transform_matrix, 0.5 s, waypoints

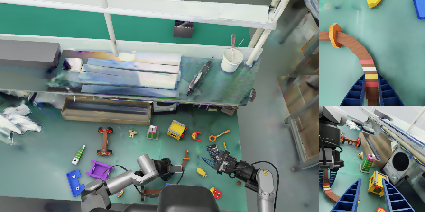R 362 -189 232, 41 90 -18, 84 -29 46, 37. L 313 -39 18, 15 -51 -85, -99 -9 -12, 20. Camera 57 56 1356, 45 1 -89, 6 -100 2
right matrix: -0.361 0.839 0.407 0.362 0.337 -0.290 0.896 -0.189 0.869 0.461 -0.178 0.232; gripper: 0.037
left matrix: 0.012 -0.988 0.152 0.313 -0.855 -0.089 -0.511 -0.039 0.518 -0.124 -0.846 0.018; gripper: 0.020

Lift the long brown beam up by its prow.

right matrix: -0.362 0.839 0.407 0.356 0.337 -0.289 0.896 -0.102 0.869 0.461 -0.178 0.255; gripper: 0.038
left matrix: 0.108 -0.990 0.095 0.301 -0.829 -0.142 -0.540 -0.002 0.548 -0.021 -0.836 0.064; gripper: 0.005
